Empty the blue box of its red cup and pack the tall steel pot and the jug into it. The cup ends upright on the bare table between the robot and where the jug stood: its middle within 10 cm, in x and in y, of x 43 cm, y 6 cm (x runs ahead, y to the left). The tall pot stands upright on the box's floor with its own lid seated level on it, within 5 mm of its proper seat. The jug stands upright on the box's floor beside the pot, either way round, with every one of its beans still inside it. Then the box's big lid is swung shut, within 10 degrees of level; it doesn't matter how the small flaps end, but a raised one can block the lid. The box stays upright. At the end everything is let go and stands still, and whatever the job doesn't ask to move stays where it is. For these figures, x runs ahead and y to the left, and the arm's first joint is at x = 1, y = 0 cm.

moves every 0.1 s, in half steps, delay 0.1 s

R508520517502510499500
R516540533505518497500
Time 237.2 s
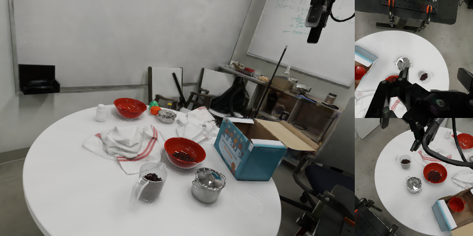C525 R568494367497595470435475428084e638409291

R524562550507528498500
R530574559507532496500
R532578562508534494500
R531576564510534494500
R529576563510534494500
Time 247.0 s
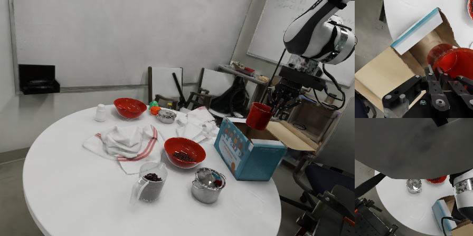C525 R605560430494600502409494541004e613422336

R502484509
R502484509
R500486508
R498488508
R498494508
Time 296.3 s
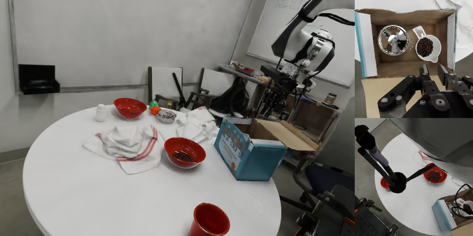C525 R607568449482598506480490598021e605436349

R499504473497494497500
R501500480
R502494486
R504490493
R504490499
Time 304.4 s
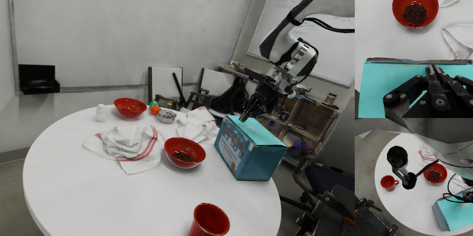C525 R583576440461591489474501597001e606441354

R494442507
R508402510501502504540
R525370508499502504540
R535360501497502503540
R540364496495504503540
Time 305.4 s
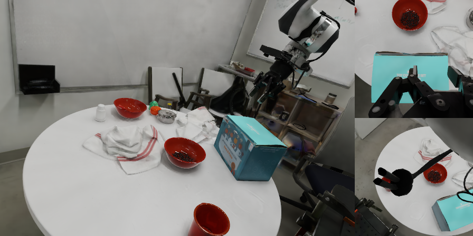C525 R589553445460591492475498597064e611432347

R499492479494502500520
R500490485496502501511
R499490487
R498490491
R497492495
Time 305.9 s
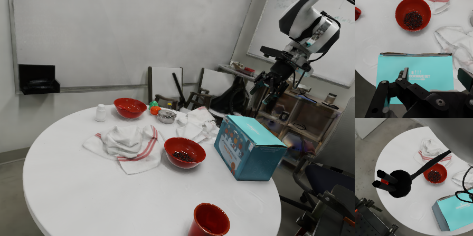C525 R590552443460591490476500597084e611431347

R499494498
hold
hold
R501504502
R501504502
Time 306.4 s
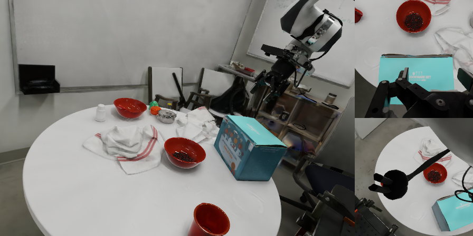C525 R589551442459591490476500597084e611430346

R500502502
R499502504
R499502504
R499502504
R501502504
R501502504
R501502504
R501502504
R501502504
R501502504
R501502504
R501502504
R501502504
R501502504
R501502504
R501502504
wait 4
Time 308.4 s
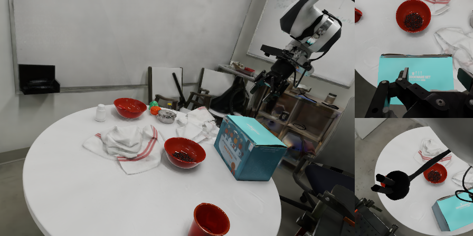C525 R589552443459591490476500597084e611431346

done
